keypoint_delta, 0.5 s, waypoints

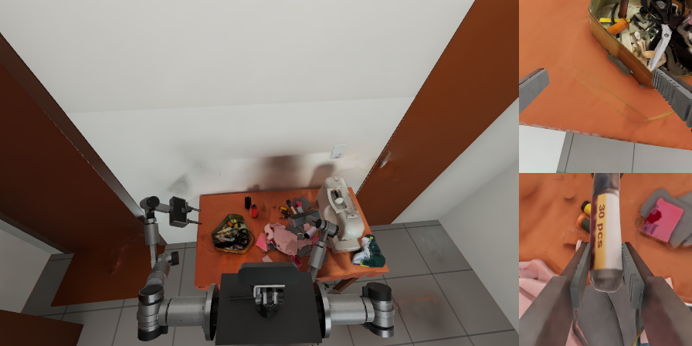R 224 1160 662, -23 76 61, 94 0 34, 22. L -343 1122 617, 66 73 18, 27 0 -96, 79. Camera 1274, 1 76 65, 100 -1 0

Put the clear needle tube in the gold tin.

R264447466435486438389486458 L500499500501501496498501505
